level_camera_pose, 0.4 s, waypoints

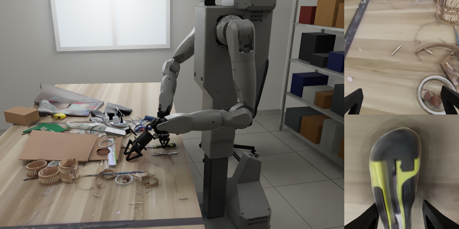R -56 875 1826, -1 100 0, 15 0 -99, 49. L -218 715 1375, -72 63 -29, -24 18 96, 89. Base. Camera 890, 0 34 94, 100 0 0
R486719706499600500515500401049 L446679594428563471476518596089 B500500500

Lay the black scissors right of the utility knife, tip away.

R487716706499600500515500401049
